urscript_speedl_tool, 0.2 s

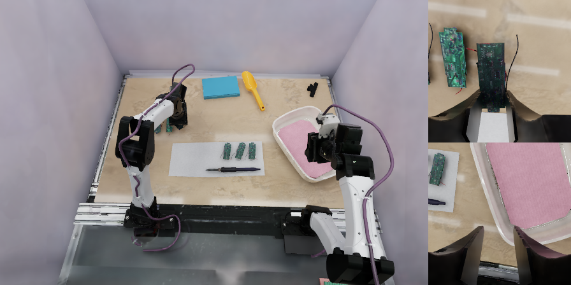R 339 765 376, -10 72 69, 99 0 14, 39. L -178 923 597, -6 92 39, 100 2 8, 28. Camera 977, -2 88 48, 100 2 0

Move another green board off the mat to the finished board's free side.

speedl(in_tool([0.000, 0.000, 0.000, 0.00, 0.00, 0.00]), a=5) # right
rq_move(139) # right
speedl(in_tool([-0.045, -0.021, 0.096, 0.04, -0.04, -0.04]), a=5) # left
rq_move(216) # left
